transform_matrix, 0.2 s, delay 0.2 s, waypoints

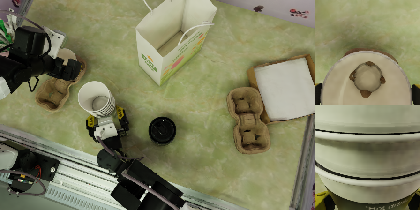R 231 106 56, 82 56 -12, 56 -83 1, 72. L 338 281 115, 51 -3 -86, -7 -100 -1, 92. Camera 116 -116 888, 22 8 -97, 31 -95 -1
right matrix: 0.093 0.564 0.821 0.231 0.080 -0.826 0.558 0.106 0.992 0.014 -0.122 0.056; gripper: 0.072
left matrix: 0.855 -0.069 0.513 0.338 -0.065 -0.998 -0.026 0.281 0.514 -0.011 -0.858 0.115; gripper: 0.092

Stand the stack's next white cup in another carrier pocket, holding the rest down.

right matrix: 0.092 0.558 0.825 0.231 0.077 -0.830 0.552 0.107 0.993 0.013 -0.119 0.056; gripper: 0.070
left matrix: 0.854 -0.069 0.517 0.319 -0.063 -0.998 -0.029 0.275 0.517 -0.008 -0.856 0.155; gripper: 0.093
